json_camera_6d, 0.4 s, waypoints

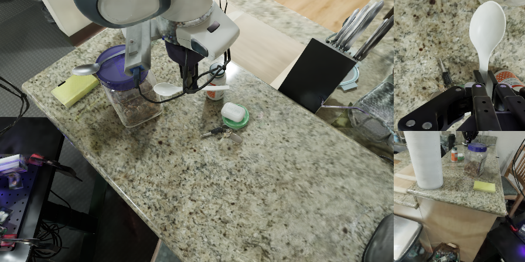R -13 -99 561, 3 43 90, -5 -90 43, 9. Camera 596, -1 -45 -89
{"arm": {"position": [-0.013, -0.099, 0.561], "rotation": [-0.998, 0.060, 0.005, -0.053, -0.903, 0.426], "gripper": 0.009}}

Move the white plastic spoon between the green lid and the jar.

{"arm": {"position": [0.001, -0.105, 0.566], "rotation": [-0.989, 0.136, -0.053, -0.146, -0.885, 0.443], "gripper": 0.000}}
